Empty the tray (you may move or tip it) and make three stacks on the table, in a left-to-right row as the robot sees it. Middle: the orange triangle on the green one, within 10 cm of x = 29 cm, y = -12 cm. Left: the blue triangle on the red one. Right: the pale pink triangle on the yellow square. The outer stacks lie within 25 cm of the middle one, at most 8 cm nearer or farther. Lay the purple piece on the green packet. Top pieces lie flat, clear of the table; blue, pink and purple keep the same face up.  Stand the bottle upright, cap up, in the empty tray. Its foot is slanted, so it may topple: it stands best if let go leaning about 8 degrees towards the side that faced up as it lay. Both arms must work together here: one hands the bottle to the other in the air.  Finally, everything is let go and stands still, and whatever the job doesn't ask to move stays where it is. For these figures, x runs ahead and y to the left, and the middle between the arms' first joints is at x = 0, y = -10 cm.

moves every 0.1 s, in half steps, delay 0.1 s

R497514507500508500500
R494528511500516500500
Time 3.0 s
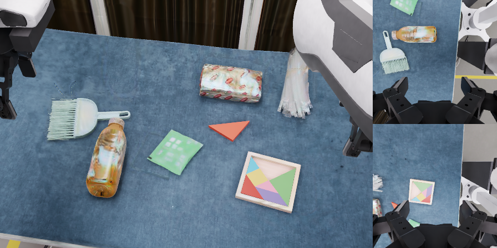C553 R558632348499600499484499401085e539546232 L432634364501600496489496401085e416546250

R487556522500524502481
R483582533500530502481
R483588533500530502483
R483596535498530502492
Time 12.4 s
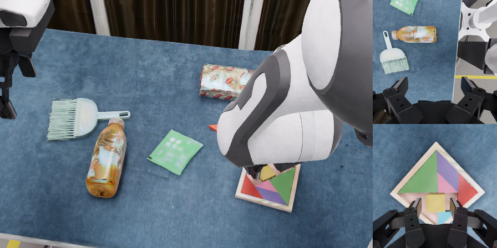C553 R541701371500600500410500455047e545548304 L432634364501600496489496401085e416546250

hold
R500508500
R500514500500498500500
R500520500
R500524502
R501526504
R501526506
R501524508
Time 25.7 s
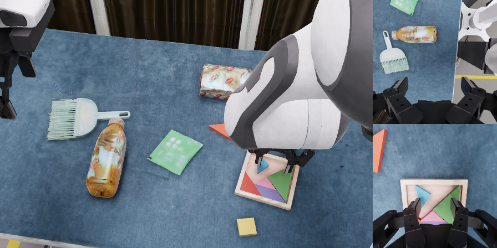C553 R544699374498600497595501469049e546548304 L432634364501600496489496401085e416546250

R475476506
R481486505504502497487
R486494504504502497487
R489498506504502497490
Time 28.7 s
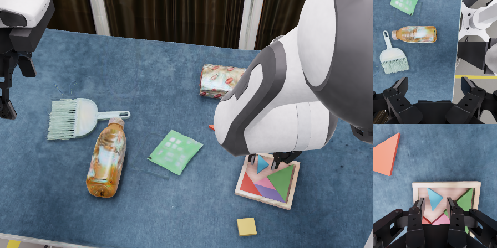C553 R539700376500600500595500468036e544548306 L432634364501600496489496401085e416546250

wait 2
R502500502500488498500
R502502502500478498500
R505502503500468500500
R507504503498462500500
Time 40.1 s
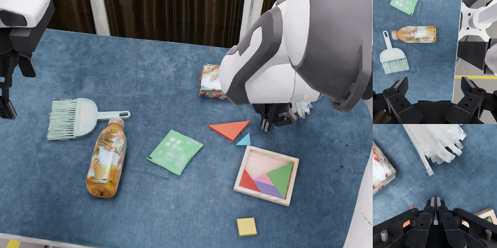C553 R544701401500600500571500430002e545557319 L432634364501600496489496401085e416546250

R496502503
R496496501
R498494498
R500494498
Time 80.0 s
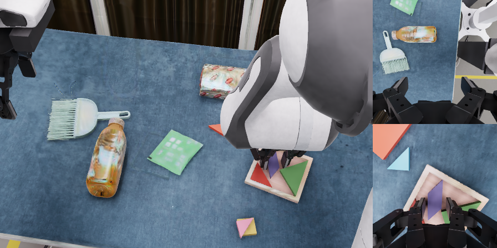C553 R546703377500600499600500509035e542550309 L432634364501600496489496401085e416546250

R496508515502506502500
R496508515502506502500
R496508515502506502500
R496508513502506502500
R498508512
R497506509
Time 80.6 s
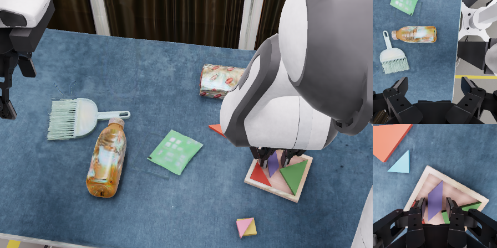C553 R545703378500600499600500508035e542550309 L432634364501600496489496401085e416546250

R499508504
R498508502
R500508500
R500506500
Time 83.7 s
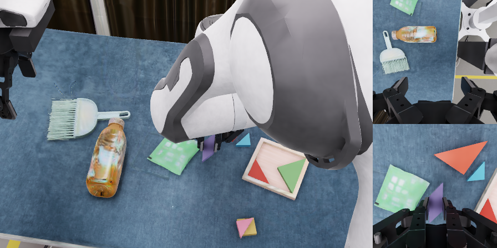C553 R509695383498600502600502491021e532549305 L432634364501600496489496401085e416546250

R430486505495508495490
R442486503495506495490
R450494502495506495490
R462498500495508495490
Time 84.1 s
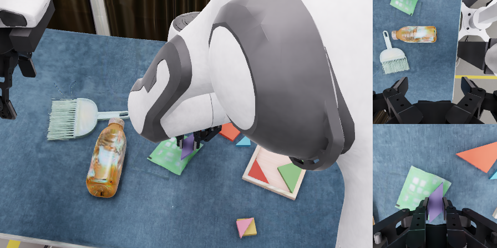C553 R498695384497600502599503487021e528551307 L432634364501600496489496401085e416546250

R470502501497508494490
R478498499497506494490
R486500498497506494490
R491500497497504494490
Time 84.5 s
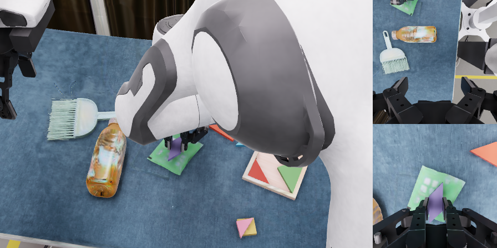C553 R492698385497600501598503482021e526553309 L432634364501600496489496401085e416546250

R494500499497504494490
R498500498499502494490
R500502498
R502498500
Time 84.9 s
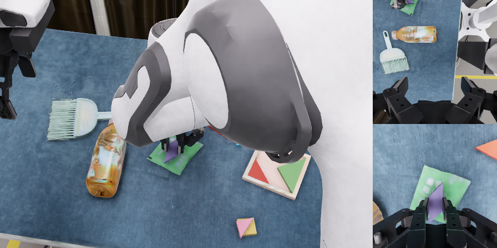C553 R491700385498600500598502480021e524555311 L432634364501600496489496401085e416546250

R504496499
R504494501
R504492501
R504492501
R504492501
R504492501
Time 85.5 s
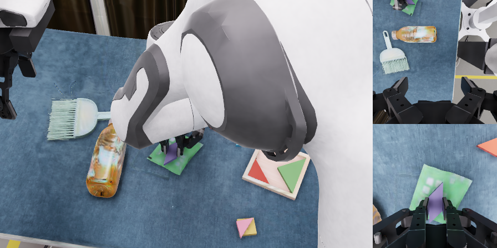C553 R491701384498600499598501479021e524555312 L432634364501600496489496401085e416546250

R504492501
R504492501
R504492501
R504492501
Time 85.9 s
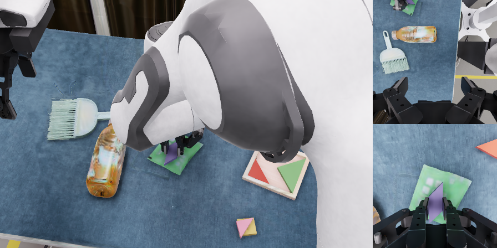C553 R491701385500600500598500480021e523555312 L432634364501600496489496401085e416546250

R502492500
R502492498
R499494496
R499494496
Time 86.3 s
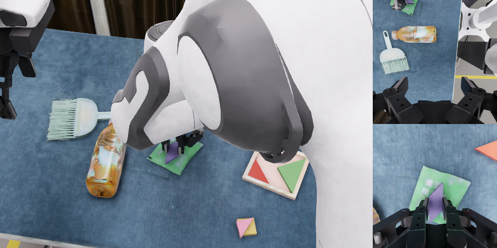C553 R491701385500600500598500480021e523555312 L432634364501600496489496401085e416546250

R501494496
R501494496
R501494496
R501496496
R503498493
R503500493
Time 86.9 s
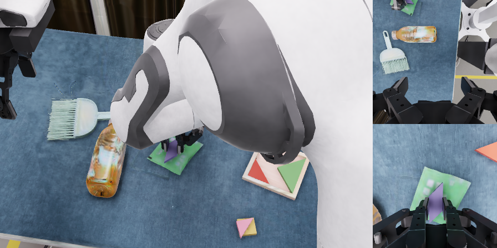C553 R491700385500600501598500480021e523555311 L432634364501600496489496401085e416546250

R503502493
R503500493
R503500493
R501500496
hold
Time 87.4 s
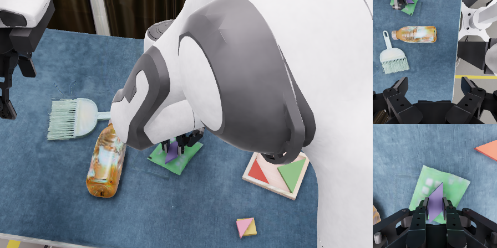C553 R491701385500600500598500480021e523555311 L432634364501600496489496401085e416546250

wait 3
R500504500
R500510500
R500510500500500500514
R498510502500500500514
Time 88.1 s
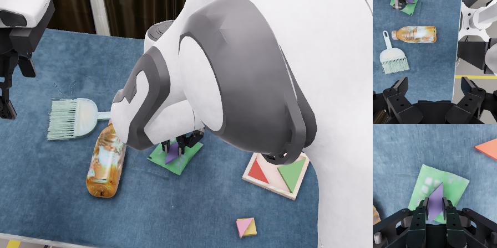C553 R491701384500600500598500480021e523555311 L432634364501600496489496401085e416546250

R498494502500500500514
R500478500500500500508
R514464498500502500500
R530454495498506502500
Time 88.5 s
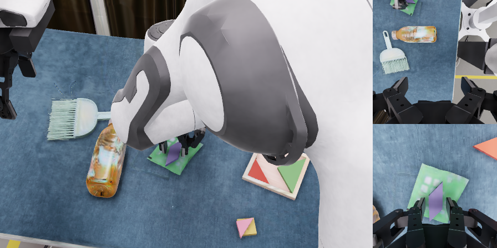C553 R491700384501600500598499480035e524554310 L432634364501600496489496401085e416546250

R557458491498510502530
R583468485496514503530
R580480484496512503527
R586490481496512503519
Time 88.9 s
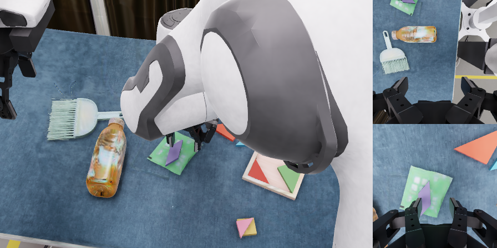C553 R499694383501600499597499475050e528551306 L432634364501600496489496401085e416546250

R586496481497510505511
R586498481497508505500
R590498482499508504500
R593498484499508504500
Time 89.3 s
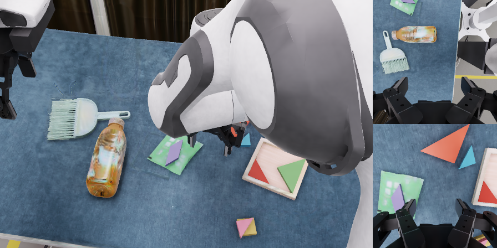C553 R512693380501600497595498468065e533548304 L432634364501600496489496401085e416546250

R589498484499508506500
R589504484499508506500
R589510486501508506500
R585514487501506506500
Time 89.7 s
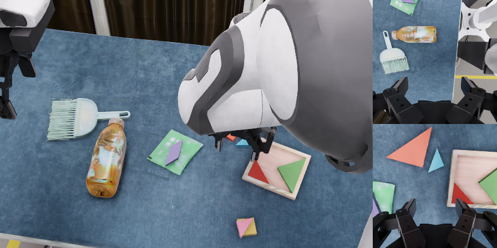C553 R526694377500600494592498462065e537547302 L432634364501600496489496401085e416546250

R560512495503504506500
R550518498503504506500
R539520504505506505500
R537524506505506503500
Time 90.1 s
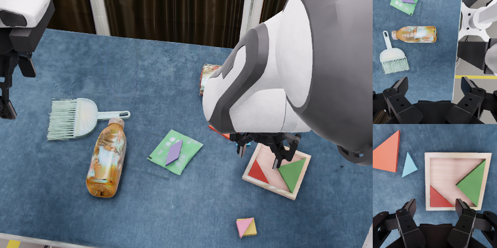C553 R536695374499600492590498457065e540547302 L432634364501600496489496401085e416546250

R530522510507504503500
R524528510505502503500
R518532513505502503500
R515534516
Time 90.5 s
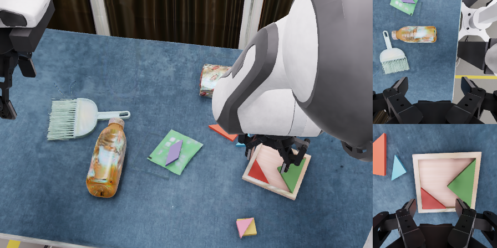C553 R540696373498600491589498454065e541547302 L432634364501600496489496401085e416546250

R511534519
R510534523506498501500
R508532523506498501500
R506530523506498501500
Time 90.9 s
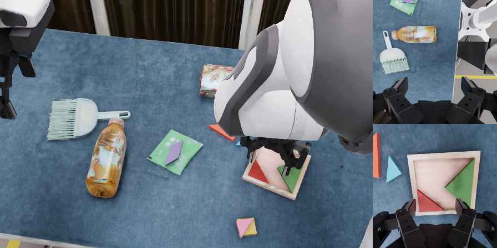C553 R541699373498600491588498453065e541548304 L432634364501600496489496401085e416546250

R506530523507498503500
R504528524507498503500
R504528524507496503500
R503528522504496501500
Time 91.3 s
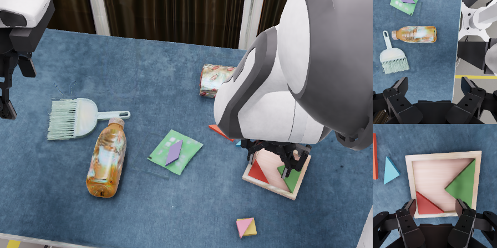C553 R541700373497600491588498452065e541548305 L432634364501600496489496401085e416546250

R503526522504496501500
R503522522506496501500
R504520524506496501500
R504520526506496501500
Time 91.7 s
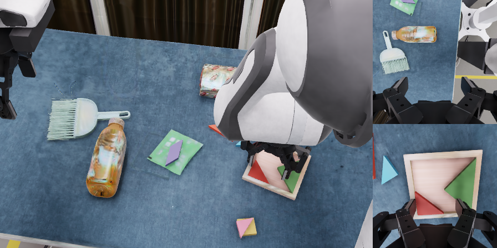C553 R541701372497600491588498452065e541549306 L432634364501600496489496401085e416546250

R504518524506496501500
R504518524506496501500
R501518520
R502514516
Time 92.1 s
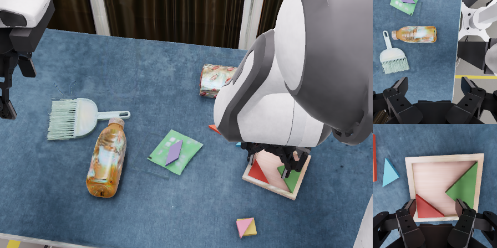C553 R542702373498600493588499453065e541549307 L432634364501600496489496401085e416546250

R502508512
R501506508
R500508502
R500508500
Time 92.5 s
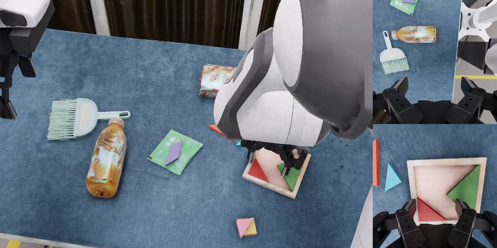C553 R542703375497600494589500454065e541550308 L432634364501600496489496401085e416546250

R500508498
R500506498
R500506498
R500506498
R500506498
R500506498
R500506498
R500506498
R497512494
R493516491
R491518491498502500495
R489520492498502500495
R489516492498500500491
R490512489498502500495e495504507
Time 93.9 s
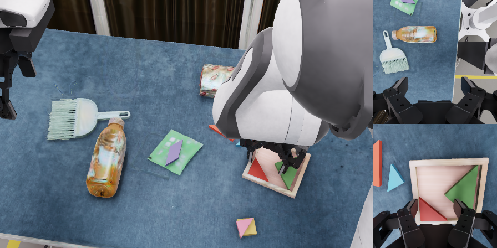C553 R541703376497600495589501454059e541550308 L432634364501600496489496401085e416546250

R488512490498502500492
R490512489496502499495
R492486485
R497464480
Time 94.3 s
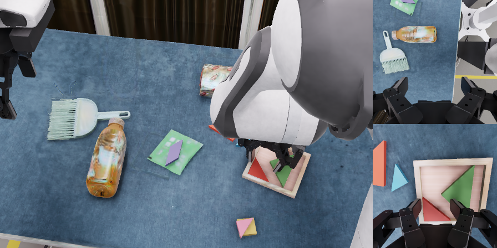C553 R540702377496600495589501454050e541550308 L432634364501600496489496401085e416546250

R511450482498500498500
R526436484499500496500
R540448484501498496500
R544462481503498493500
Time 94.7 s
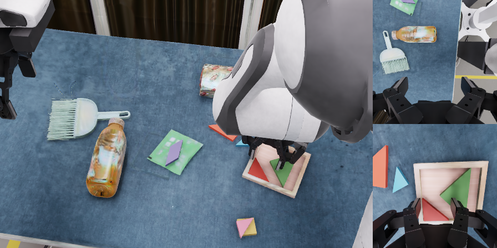C553 R542700378497600497589502454049e541549307 L432634364501600496489496401085e416546250

R539476476501496496500
R528484473
R521490477503496495512
R517494481505496495512
